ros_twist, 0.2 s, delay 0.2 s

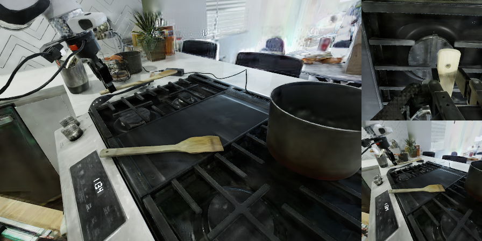R 409 -294 122, 17 -17 -97, 62 78 -2, 25. Camera -58 -671 321, 81 25 -53, 25 -97 -8

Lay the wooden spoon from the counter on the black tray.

twist: {linear: {x: -0.089, y: -0.202, z: -0.008}, angular: {x: 0.01, y: 0.02, z: -0.05}}
gripper: {position: 0.000}
